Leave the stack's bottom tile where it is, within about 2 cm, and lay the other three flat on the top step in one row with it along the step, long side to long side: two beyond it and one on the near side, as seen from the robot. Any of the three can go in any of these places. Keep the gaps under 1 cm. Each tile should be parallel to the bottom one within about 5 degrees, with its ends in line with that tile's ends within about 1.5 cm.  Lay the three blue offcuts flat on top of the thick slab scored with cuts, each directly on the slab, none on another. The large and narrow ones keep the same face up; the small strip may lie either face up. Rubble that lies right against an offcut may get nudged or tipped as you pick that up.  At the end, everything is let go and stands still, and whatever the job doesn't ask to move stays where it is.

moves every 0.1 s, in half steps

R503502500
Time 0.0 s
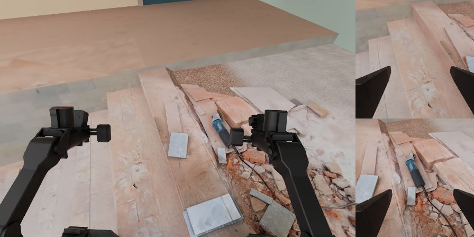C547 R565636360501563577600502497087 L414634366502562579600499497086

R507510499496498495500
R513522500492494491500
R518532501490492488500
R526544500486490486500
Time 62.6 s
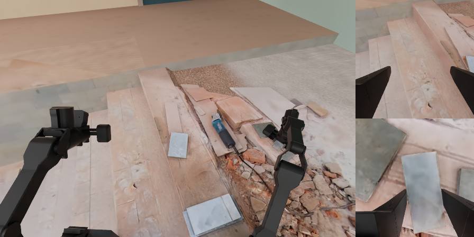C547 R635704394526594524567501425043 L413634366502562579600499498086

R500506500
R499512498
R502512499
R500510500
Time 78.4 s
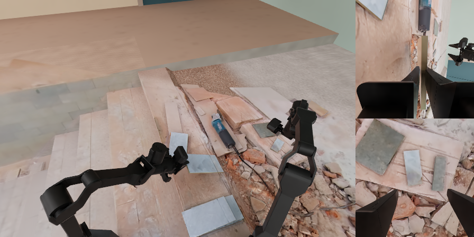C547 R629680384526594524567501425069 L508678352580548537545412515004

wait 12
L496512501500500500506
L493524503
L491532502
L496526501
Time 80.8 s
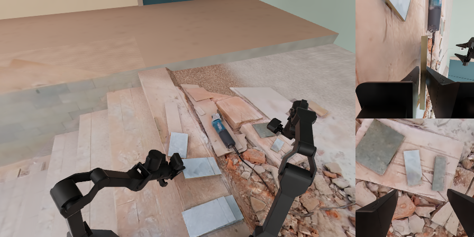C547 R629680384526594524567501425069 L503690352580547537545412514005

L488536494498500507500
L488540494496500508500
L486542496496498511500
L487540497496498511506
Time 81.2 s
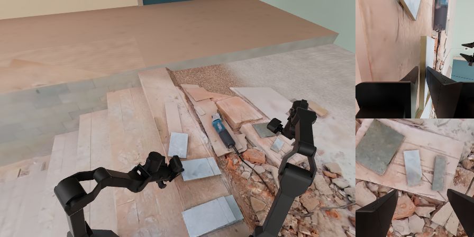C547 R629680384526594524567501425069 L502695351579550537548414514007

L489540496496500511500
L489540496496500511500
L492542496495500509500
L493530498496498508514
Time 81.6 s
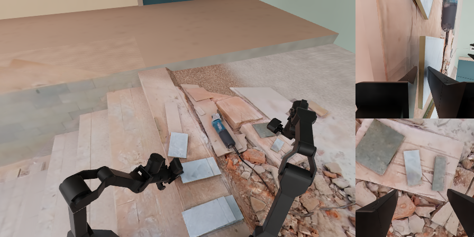C547 R629680384526594524567501425069 L501701351576554535552416516012

L497516497498498504509
L485508494498500504511
L473506489
L471502490498500501505
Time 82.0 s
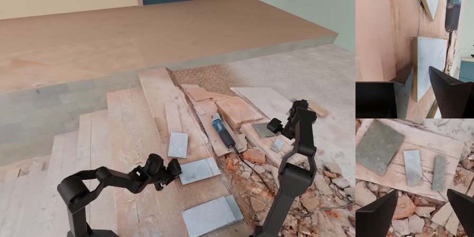C547 R629680384526594524567501425069 L498701350575556536554417516024

L474482490
L477458490
L478466492498500501506
L482488494500500503506
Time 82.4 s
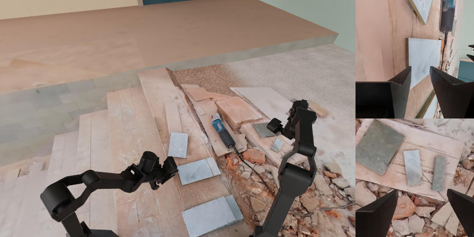C547 R629680384526594524567501425069 L494695349575556536554417517028

L484504493
L485500494
L485502494
L487504493
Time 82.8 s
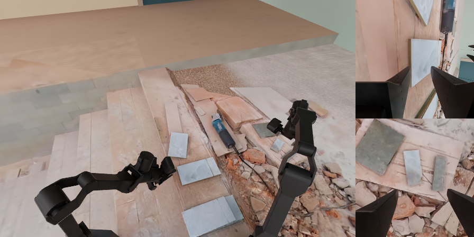C547 R629680384526594524567501425069 L491694349574556536554417517029

L489502493
L491502495
L489502496
L489502496
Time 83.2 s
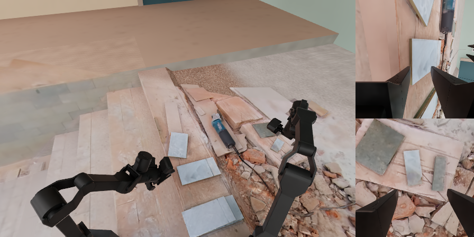C547 R629680384526594524567501425069 L490693348574556536554417516029

L489502496
L488504494
L488502494
L491504495
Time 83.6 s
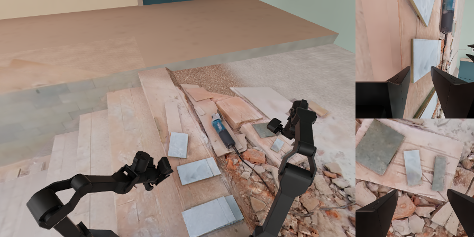C547 R629680384526594524567501425069 L488693348574556536554417517029

L489504496
L488502494
L492502496
L496504498
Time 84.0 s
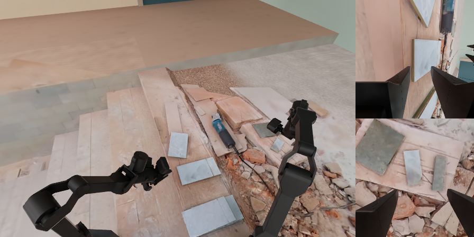C547 R629680384526594524567501425069 L486692347574556536554417517029

L497504497
L499504496
L497506497
L497506497
L499504498
hold
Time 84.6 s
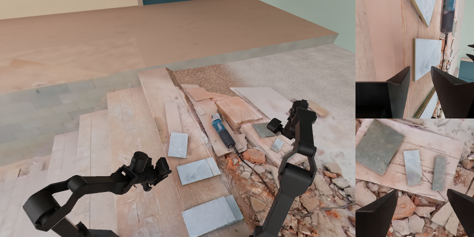C547 R629680384526594524567501425069 L486693347574556536554418517029

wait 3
L508504488
L527512457497504497500
L547520418496510495500
L560524383494514492500
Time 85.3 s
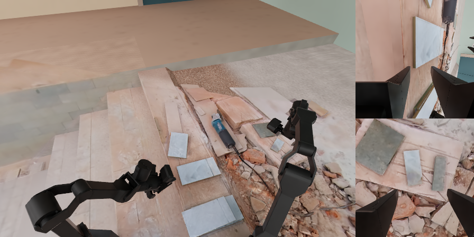C547 R629680384526594524567501425069 L493695336577555532553417515029

L559524357494514489500
L547522344492514486500
L528516347489514486500
L512510365490514488500
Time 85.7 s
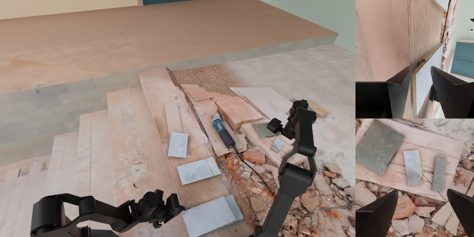C547 R629680384526594524567501425069 L501699306584550520548413514029

L503506392491512489500
L496504434493506495500
L497500474
hold
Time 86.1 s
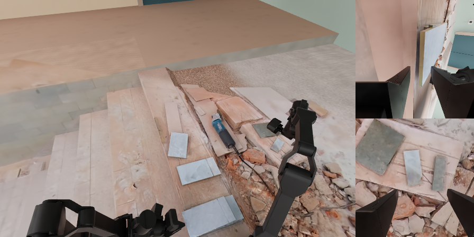C547 R629680384526594524567501425069 L501699294587548516545412515029

hold
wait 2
L511502504
L522502508
L529500510
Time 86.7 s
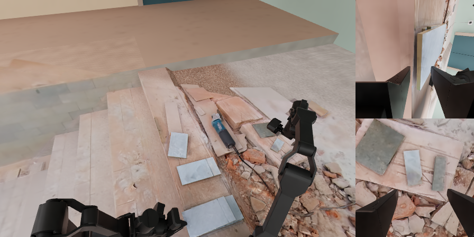C547 R629680384526594524567501425069 L504699296587547516545412516029

L529500510
L529502510
L522500508
L511500504502500499470
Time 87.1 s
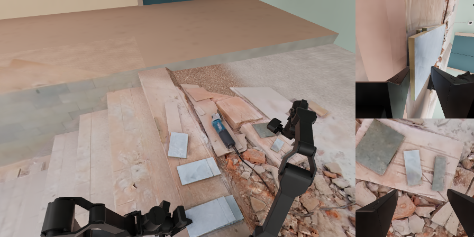C547 R629680384526594524567501425069 L508700297586548516545412516023

L503500500500500497470
L500500500500500500485
L500500500500500500488
L500500500500500500488
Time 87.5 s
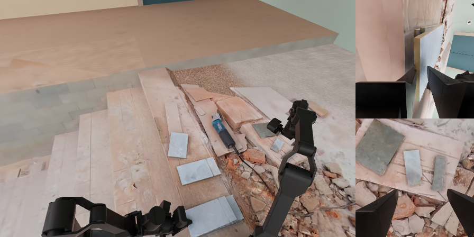C547 R629680384526594524567501425069 L509699297587547516545412515012

L498502501498500501488
L503470503
L508434507
L515424506
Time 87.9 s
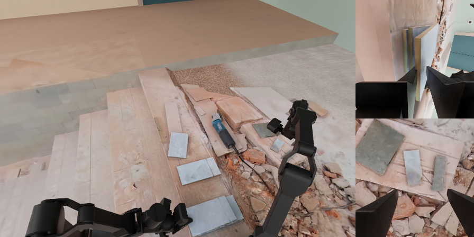C547 R629680384526594524567501425069 L509692298586548516546412515010

L518434506500500497490
L521440506502500499491
L519440505502500499492
L511426504502500499493
